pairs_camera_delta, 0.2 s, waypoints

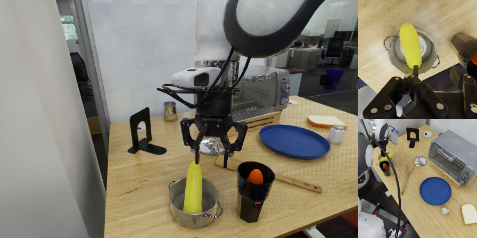R 74 96 432, 0 96 27, 96 7 -26, 59. Camera 417, -3 -91 -42

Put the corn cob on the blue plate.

position x=-29 y=+23 z=+11 rotation rx=+11.2 ry=+3.0 rz=-1.5 grip=-1
